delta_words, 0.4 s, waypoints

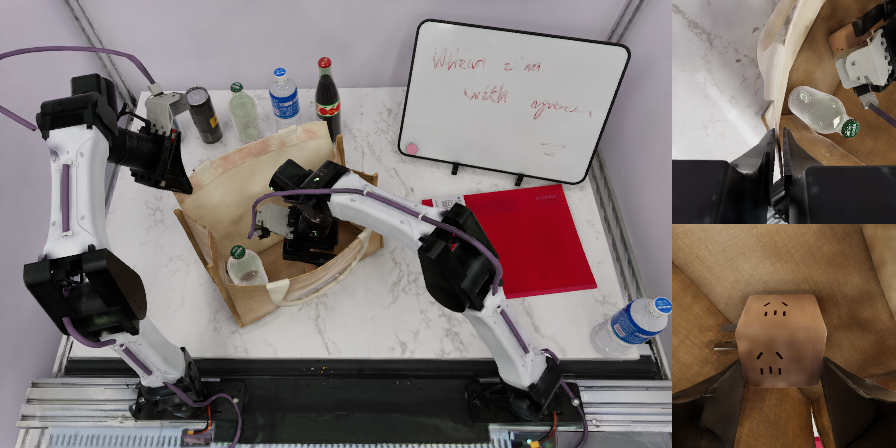R -59 912 441, -23 97 0, 4 1 100, 59. L -295 730 489, 51 81 30, 81 -33 -48, 7. Camera 970, -3 87 48, 100 4 0

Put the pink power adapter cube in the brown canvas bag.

R right 1 away 1 open 15 L close 7
